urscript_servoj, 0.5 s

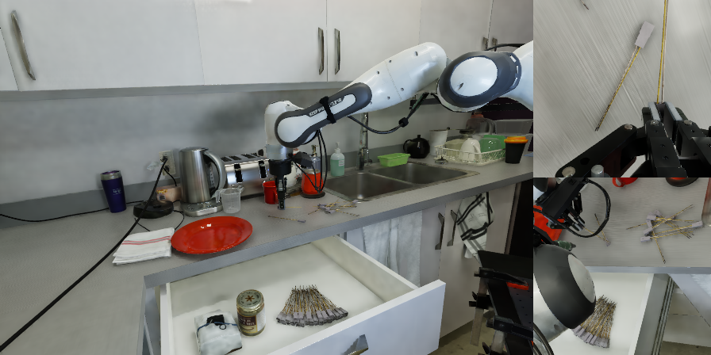R joints -7 47 8 -65 -7 114 -25, 767 -29 70, 1 -1 -100, -45 90 -1, 11. Camera 368 707 383, 51 -83 -24, -86 -51 -7
servoj([-0.1272, 0.8271, 0.1405, -1.1431, -0.1242, 1.9908, -0.4390])
rq_move(224)

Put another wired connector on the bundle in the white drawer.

servoj([-0.1301, 0.8231, 0.1484, -1.1308, -0.1195, 1.9566, -0.4423])
rq_move(255)
